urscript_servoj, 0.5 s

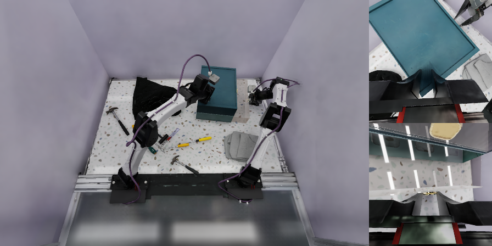R joints -25 150 139 -79 -49 -112, 512 -421 55, 32 69 -65, 94 -16 29, 40. L joints -45 130 123 -29 -1 0, 441 -125 179, 58 -55 -59, -69 -72 0, 26. Camera -173 12 964, 49 0 -87, -1 -100 0
servoj([-0.4354, 2.6202, 2.4344, -1.3819, -0.8568, -1.9597]) # right
rq_move(136) # right
servoj([-0.7812, 2.2639, 2.1433, -0.5106, -0.0166, -0.0047]) # left
rq_move(178) # left

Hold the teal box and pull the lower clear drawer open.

servoj([-0.4718, 2.6184, 2.4583, -1.3729, -0.7763, -1.9681]) # right
rq_move(255) # right
servoj([-0.7807, 2.2708, 2.1302, -0.5167, -0.0157, -0.0053]) # left
rq_move(180) # left
